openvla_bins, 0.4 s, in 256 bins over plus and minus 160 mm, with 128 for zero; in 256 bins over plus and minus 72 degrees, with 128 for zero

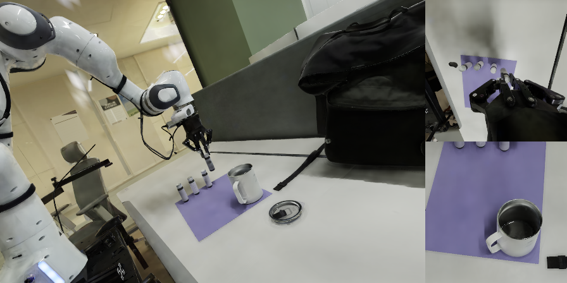R -32 51 897, 38 90 21, 82 -43 38, 21. Camera 352, -39 -90 -20

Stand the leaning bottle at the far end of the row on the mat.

136 147 132 128 128 128 1
